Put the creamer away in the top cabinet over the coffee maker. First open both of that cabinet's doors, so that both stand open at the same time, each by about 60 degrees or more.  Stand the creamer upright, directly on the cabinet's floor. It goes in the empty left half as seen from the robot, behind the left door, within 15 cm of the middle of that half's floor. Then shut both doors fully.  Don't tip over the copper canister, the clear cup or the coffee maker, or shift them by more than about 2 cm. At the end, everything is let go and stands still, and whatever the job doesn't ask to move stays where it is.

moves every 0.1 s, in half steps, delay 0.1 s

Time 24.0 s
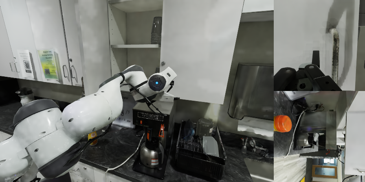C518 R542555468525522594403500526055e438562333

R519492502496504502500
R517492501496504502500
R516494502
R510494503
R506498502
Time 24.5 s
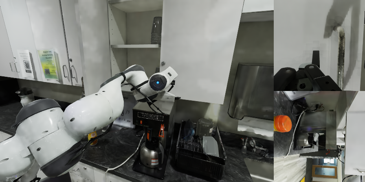C518 R543554468526522594404500527055e439562335

hold
hold
R497502498
R497504498
R497504498
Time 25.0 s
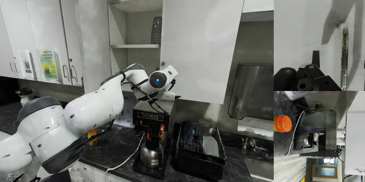C518 R544553468527524593404499528055e439561336

R497504498
R500502497
R500502497
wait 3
R498500499501500498460
R498500499501500498460
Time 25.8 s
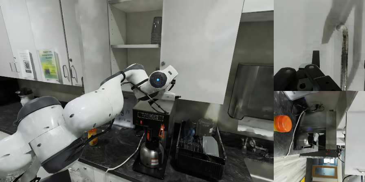C518 R544554468527524593404499528054e438561336

R497500500501500498460
R497500500501500498460
R497500500500500500466
R497500500500500500476
R497500500500500500485
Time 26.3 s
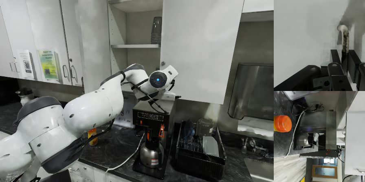C518 R544554468527525593404500528012e438561336

R501500498501500498491
R501500498501500498491
R501500498501500498491
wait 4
R496500482
R493500467
R486500439504502498491
R485500418
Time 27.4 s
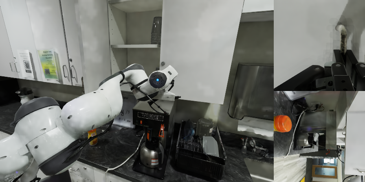C518 R543554467526525593404500527009e438561335

R485500421504504498491
R490500414504504498491
R493500411506504499491
R495498408507504498491
R498498428507502498491
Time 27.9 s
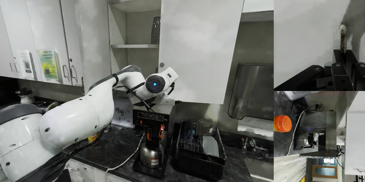C518 R540554450528523593404500529009e432561321

R502498426507502498491
R506498424506502499491
R507498415
R508498430
R512498426506500499491
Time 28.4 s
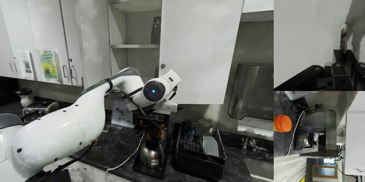C518 R540554435531522593405500532009e426563311

R516498424507500498491
R519498416507500498491
R517498432506498499491
R522498429506498499491
R525498428506498499491
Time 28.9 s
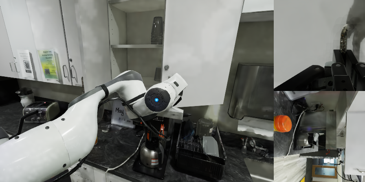C518 R543554421534520592406501534009e422567304

R528498424506498499491
R523498440504496501491
R527498438504496501491
R533498437504494501491
R538498428504494501491
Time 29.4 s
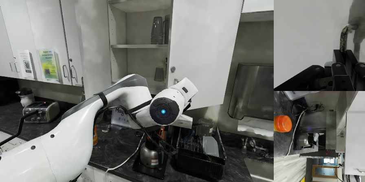C518 R548554406537517591407500537008e421571299

R532498442504494501491
R539498439504494501491
R542498439503494500491
R548498434503494500491
R540498448503494500491
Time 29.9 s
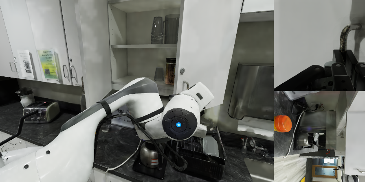C518 R556554393538515591408500539008e422575298

R542498449504494501491
R541500453504494501491
R541500456503494500491
R539500459503494500491
R534500466502494501491
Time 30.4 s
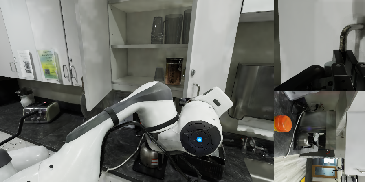C518 R563554384539513591408500539009e426578299

R529500472
R525500477
R521500479
R520500480
R519500482
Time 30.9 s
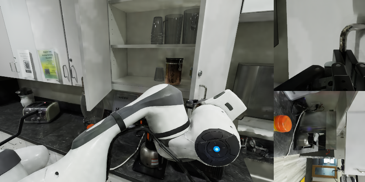C518 R567554380539512591408500539008e429580301

R519500482500496500491
R517500485
R513500490
R509500492
R506500495
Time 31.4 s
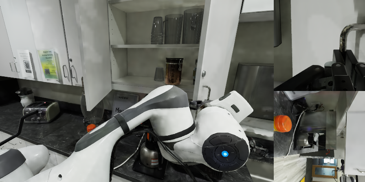C518 R570554378539512591408500539008e431580302

R505500496
R502500497
hold
hold
hold
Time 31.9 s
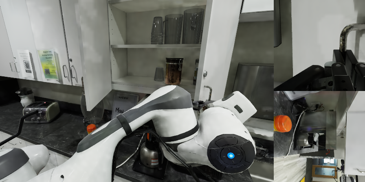C518 R570554377538512592408500538008e432581303

hold
R496500502
R496500502
R496500502
R496500502
R492500481500500500540
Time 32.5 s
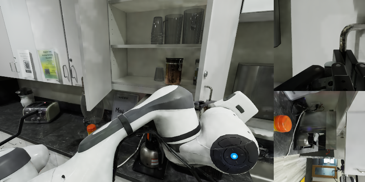C518 R571554377537512592407500538008e432581303

R487500457500500500540
R478502433500500500540
R475500421501500498540
R455514443501496498540
R439526474503492500540
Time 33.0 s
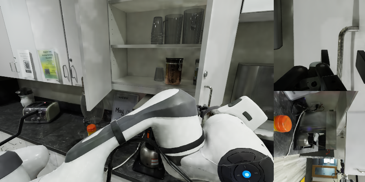C518 R567556366537515592407500537041e429581300

R446524501506492499540
R437534523506488499534
R430540535504486498525
R421546538504486498516
R436532531504490498507
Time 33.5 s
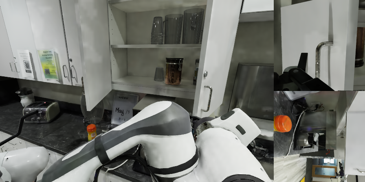C518 R558563363530517594405500531084e422583294

R432534533504490498500
R430538539504488498500
R422546546503486500500
R437534540504490498500
R437534543504490498500
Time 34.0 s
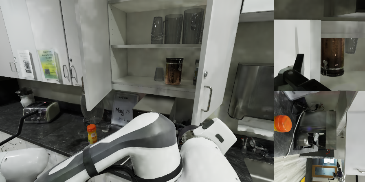C518 R546572368522519596403499522088e416586288

R433538547504490498500
R429544554502488497500
R440534545502490497500
R442538546502492497500
R441544551501492498500
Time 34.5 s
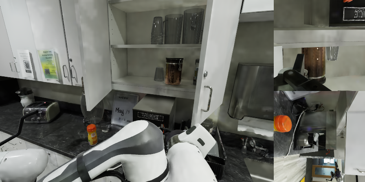C518 R536580375513520597401499514088e411589285

R435552556500490497500
R448544548500494497500
R449544549500494497500
R447546553500494497500
R442552559501492496500
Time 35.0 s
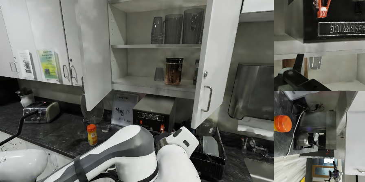C518 R526588382505521598400498506088e408591283

R454540550501496496500e481516488
R454540553502496497500e483514489
R453542557502498497500
R448546564502496497500
R460536555
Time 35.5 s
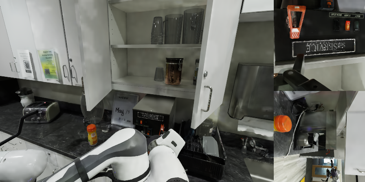C518 R516597390497523597400498497088e407592282

R459536557502500497500
R455538559505498496500
R448544564504498495500
R460534555e490512493
R457534556505500496500e492512494
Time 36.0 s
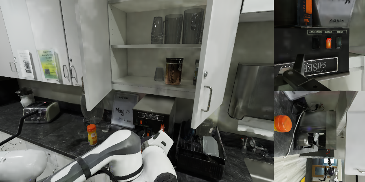C518 R507605400490524596401498490088e406593282

R453536557505498496500
R446542564504498498500
R459534554
R456534557504500498500
R452536559505498496500
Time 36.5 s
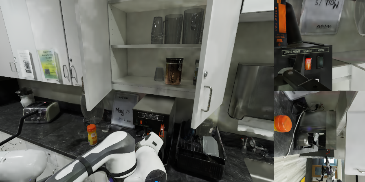C518 R497613408484525596401498483088e406594281

R446540567505498496500
R458532558
R455532562505500496500
R453534565505498496500e512514501
R446540570505496496500e518516503
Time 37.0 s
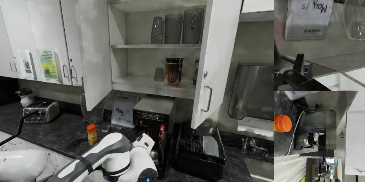C518 R487621415478524594403498478088e407595281

R458532561
R455534562504498498500
R451534563504498498500
R443540567504496498500
R455532559
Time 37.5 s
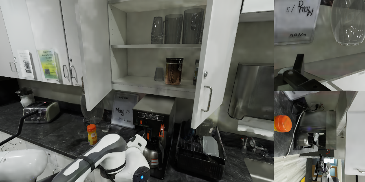C518 R477628423471523593404498471088e409596282

R451534561502498497500
R448534561502498497500
R439540567502496497500
R452532556
R449534559502498494500e529512512
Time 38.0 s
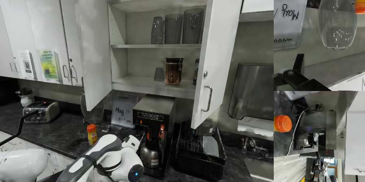C518 R467635431465523591407497464088e413597284

R447534563502498494500e532512514
R438540568502496494500
R451534558
R447536560501496496500
R444536560499496494500
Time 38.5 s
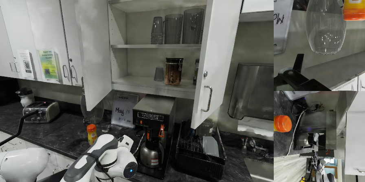C518 R456641440459522588409498458088e419598287

R436540567499494494500
R449532557
R448532561499496494500
R446534564499496494500
R438538571499494494500
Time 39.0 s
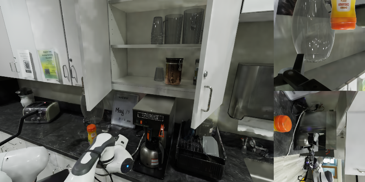C518 R446648448452523585413498452088e426599291

R448530561501496496500
R447530565501496496500
R448530568500496493500
R444532576500496493500e561520562
R454524566502498494500
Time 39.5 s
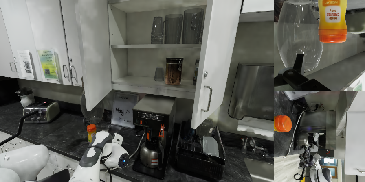C518 R436654457446525581417498445088e435601299

R459524567501498496500
R467522563501498496500
R474522561
R476520557502500497500
R481516551
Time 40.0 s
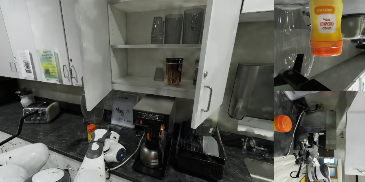C518 R427659465442527577420498440088e443601308

R485510546504504495500
R490508543505506496500e521520531
R491506538505506496500
R492506537504506498500
R492504537503506500500
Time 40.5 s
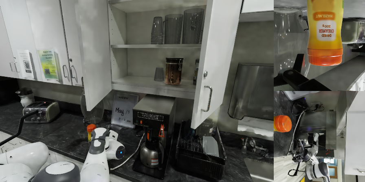C518 R424662470440529575422499438088e447602314

R492504537504506501500
R493502535504508501500
R495500529504508501500
R498498526504508501500
R499496524504508501500
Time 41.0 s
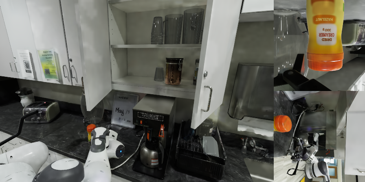C518 R423663472439529574423499437088e448602317

R500494523504508501500
R500494523504508501500
R499496522504508501500
R498496516504506501500
R498496509
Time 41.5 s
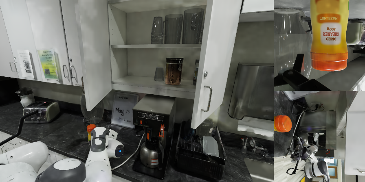C518 R423663474441528575421499438088e449603318

R500496500
R501498496
R499498494
R500498493
R500498493
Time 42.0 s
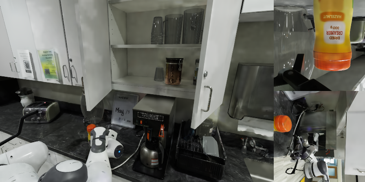C518 R423663476442527577420500440088e449605318

R500498493
R500498493
R499500494
hold
hold
hold
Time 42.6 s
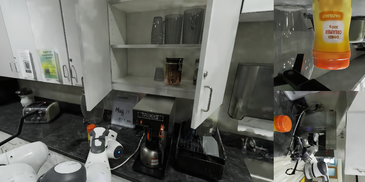C518 R423663475442527577420500440088e449605318

hold
R491518518500496500500
R480534535500494500500
R465544559502492501500
R456550580502490501500
R456546590503492502500
R453538597503494502500
R454530593
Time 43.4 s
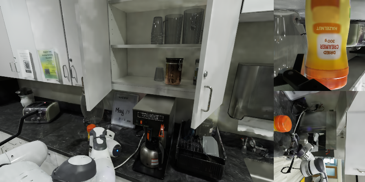C518 R415669482438527574423500436088e453608327

R467522576
R473516565e516524571
R480512555e512518560
R488508541
R488506541
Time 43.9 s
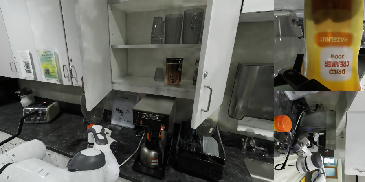C518 R407672493437526573424500435088e457612340

R490502540
R488502541
R492500537
R494500538
R492498537e504506538
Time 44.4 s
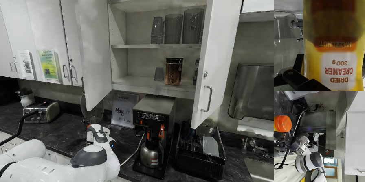C518 R405672496437527573424500435088e458613344

R489498537e505504539
R489500537
R489500537
R492500530
R496500525
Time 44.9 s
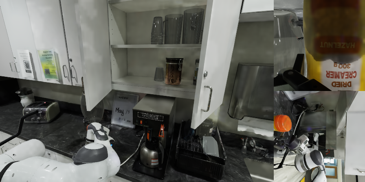C518 R403672499437526573424500435088e458613348

R500500523
R501500521
R501500521
R501500518
R501500516
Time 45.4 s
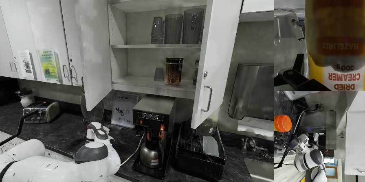C518 R403672500437526573424500435088e458613349

R501500508
R502498504
hold
hold
hold
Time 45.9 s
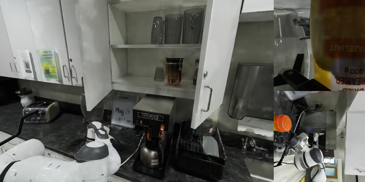C518 R403672502437526573424500435088e459614351

R501498496
R501498496
R501498496
R501498496
R501498496
R501500496
R499500494500498500460
R498500496500498500460
R495500496500498500460
R497500498500498500460
